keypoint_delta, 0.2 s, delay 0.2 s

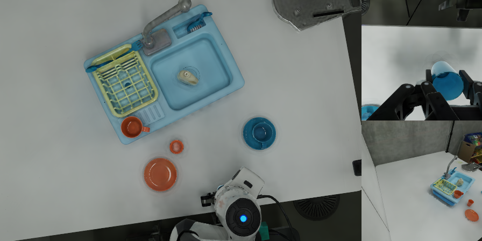R 118 1081 -125, 0 100 2, -99 0 -15, 42. Camera 1154, 0 100 7, 100 0 0

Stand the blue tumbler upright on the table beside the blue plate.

R501500501461500490540499502
